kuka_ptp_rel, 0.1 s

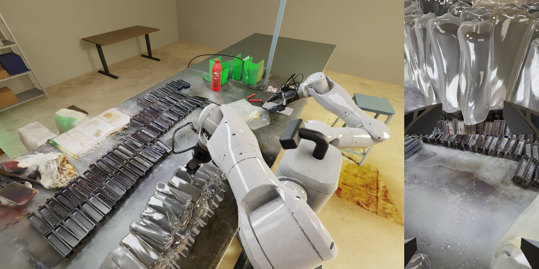R joints 6 50 21 -124 67 49 55, 254 -422 231, 76 28 -59, 36 -93 1, 89. L joints 86 49 -121 -123 -27 -38 -66, 327 186 251, 34 2 -94, -6 100 0, 64. Camera 30 562 819, 44 -62 -65, -82 -57 0

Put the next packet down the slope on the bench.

L: PTP_REL {A1 0.51, A2 -0.20, A3 0.09, A4 -0.39, A5 1.05, A6 0.50, A7 0.63}
L: GRIP(54.1)
